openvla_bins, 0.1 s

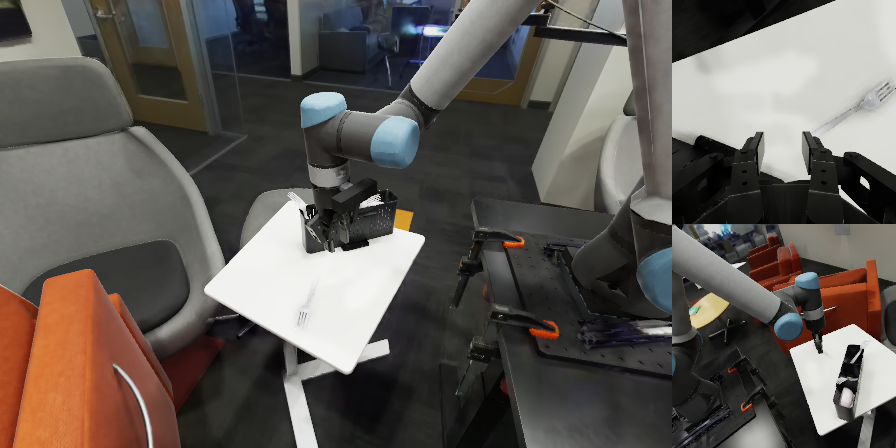R 2 35 728, 8 79 61, -74 46 -49, 34. Camera 593, 2 -79 -61

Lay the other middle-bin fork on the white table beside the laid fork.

136 114 135 124 112 102 102
